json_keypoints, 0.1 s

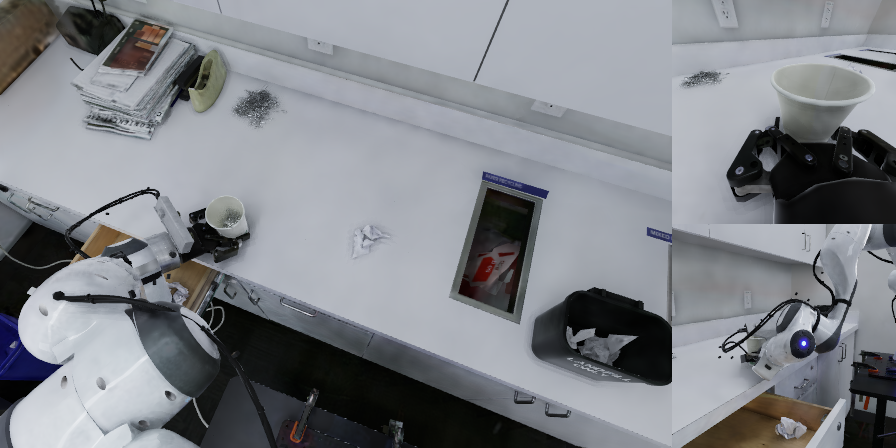R 527 399 21, 77 -54 -33, -57 -82 -1, 78. Camera 220 33 867, 41 15 -90, 33 -95 -1
{"arm": {"points": [434.3, 463.1, 61.5, 555.2, 438.6, 21.6, 499.2, 358.5, 21.0]}}

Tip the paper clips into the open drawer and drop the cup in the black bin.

{"arm": {"points": [432.2, 463.2, 62.9, 553.0, 438.8, 22.7, 496.9, 358.6, 22.1]}}
